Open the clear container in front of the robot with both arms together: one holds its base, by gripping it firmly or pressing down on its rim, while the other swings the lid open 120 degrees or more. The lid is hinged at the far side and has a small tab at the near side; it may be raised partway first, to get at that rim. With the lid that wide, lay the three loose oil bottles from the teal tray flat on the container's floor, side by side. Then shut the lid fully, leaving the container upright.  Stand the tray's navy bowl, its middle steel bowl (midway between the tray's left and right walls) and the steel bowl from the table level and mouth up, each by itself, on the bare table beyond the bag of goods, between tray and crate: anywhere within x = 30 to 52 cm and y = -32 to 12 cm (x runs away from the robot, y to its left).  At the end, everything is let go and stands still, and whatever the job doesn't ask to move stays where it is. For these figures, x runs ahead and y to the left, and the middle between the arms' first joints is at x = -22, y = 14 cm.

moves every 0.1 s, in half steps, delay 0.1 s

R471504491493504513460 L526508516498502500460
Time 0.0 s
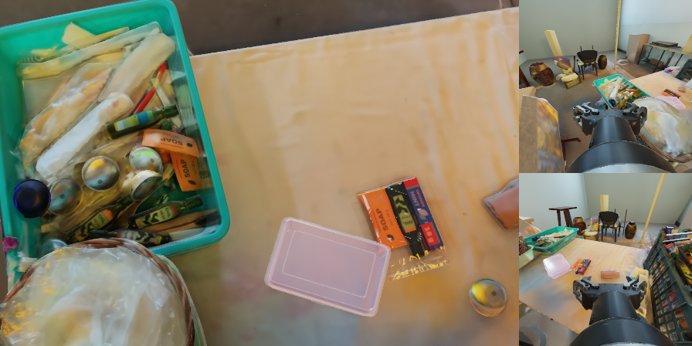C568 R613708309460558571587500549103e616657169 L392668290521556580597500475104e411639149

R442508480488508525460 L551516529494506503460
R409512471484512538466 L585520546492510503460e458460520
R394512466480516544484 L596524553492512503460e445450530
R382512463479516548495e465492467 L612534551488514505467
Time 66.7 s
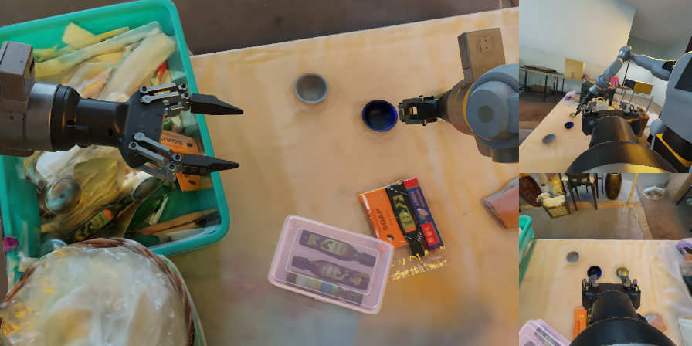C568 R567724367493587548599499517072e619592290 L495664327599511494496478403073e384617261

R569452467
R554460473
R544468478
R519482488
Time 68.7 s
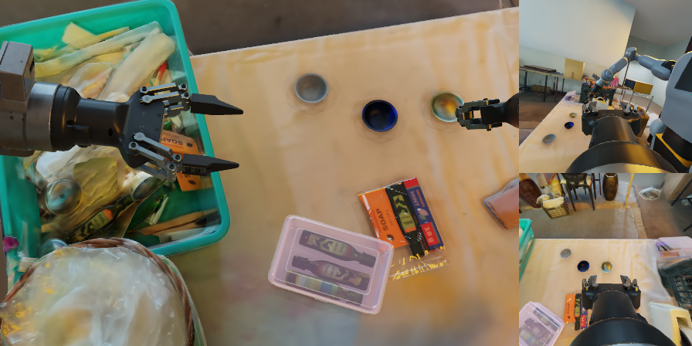C568 R580715361493587548599499517072e631588275 L495664327599511494496478403073e384617261

done
